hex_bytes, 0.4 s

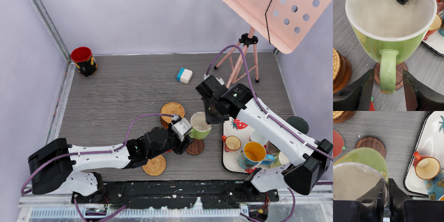R 148 754 395, -5 90 42, 99 0 10, 6. L 64 807 357, 79 31 53, 56 0 -83, 42. Camera 951, -2 86 50, 100 2 0

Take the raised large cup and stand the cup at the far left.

7FC8098007F47FD7FEFFF81780280580C8117F3FFF
